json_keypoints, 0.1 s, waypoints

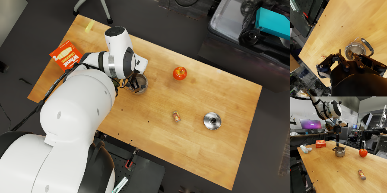R 501 33 130, -23 -26 -94, 62 70 -35, 31. Camera 294 -115 990, 21 9 -97, 41 -91 0
{"arm": {"points": [528.7, 64.0, 242.3, 485.2, 14.6, 138.8, 516.7, 50.5, 121.0]}}

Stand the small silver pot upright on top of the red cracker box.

{"arm": {"points": [555.0, 54.8, 226.8, 517.6, -2.5, 124.9, 543.8, 37.2, 105.9]}}
